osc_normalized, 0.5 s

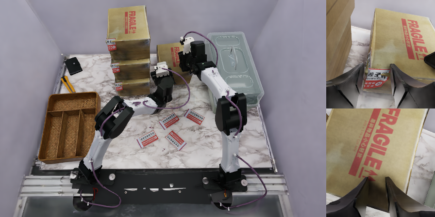R 571 -102 145, 74 39 -56, 47 -88 1, 26. L 514 2 137, 99 16 -5, 17 -96 21, 41. Camera -133 -19 982, 46 1 -89, 4 -100 1

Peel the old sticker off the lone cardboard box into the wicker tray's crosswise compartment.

[-0.010, 0.018, 0.035, 0.011, -0.042, 0.002, 0.37, -0.317, -0.003, 0.065, 0.006, 0.004, -0.008, 0.26]
